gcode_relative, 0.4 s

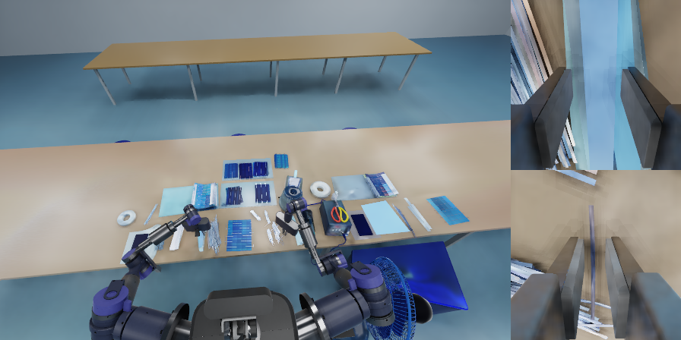R 495 -258 20, 0 0 -100, -72 -69 0, 12. L 526 292 30, 0 -1 -100, 2 100 -1, 28. Camera -109 -42 1320, 67 -3 -74, -7 -100 -2

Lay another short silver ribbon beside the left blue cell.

T1 G91 G1 X0.8 Y-0.1 Z-2.9 A0.0 B0.0 C0.0 S10.4
T2 G91 G1 X0.0 Y0.0 Z0.0 A0.0 B0.0 C0.0 S28.5
